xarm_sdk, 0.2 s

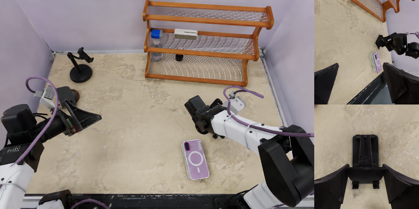R 317 -267 64, 46 -68 -57, -82 -57 1, 67. L 267 213 211, 68 -65 -35, -17 -60 78, 92. Camera -2 -17 802, 48 2 -88, 0 -100 -2
right.set_servo_cartesian([316.8, -267.4, 64.4, 178.7, -55.1, -54.1])
right.set_gripper_position(622)
left.set_servo_cartesian([267.2, 213.1, 211.5, 114.2, -31.3, 33.2])
left.set_gripper_position(848)

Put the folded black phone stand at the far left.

right.set_servo_cartesian([316.8, -266.5, 70.3, 179.1, -54.7, -54.4])
right.set_gripper_position(391)
left.set_servo_cartesian([267.2, 213.1, 211.5, 114.1, -31.4, 33.2])
left.set_gripper_position(846)
